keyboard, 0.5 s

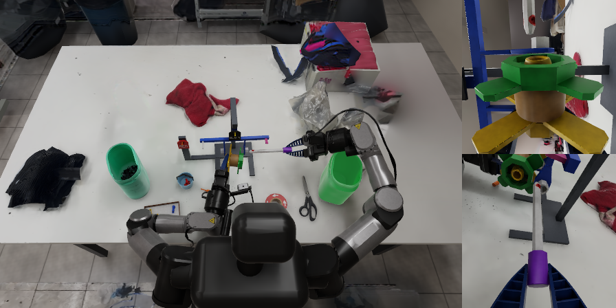R 233 997 607, -83 54 13, -4 -29 96, 22. L -27 1007 569, 20 -4 98, 2 100 3, 44. Camera 1157, -1 86 51, 100 1 0

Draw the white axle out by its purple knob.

R> d2 r10 s11 x22 L> d1 r1 s20 i2 e7 x24
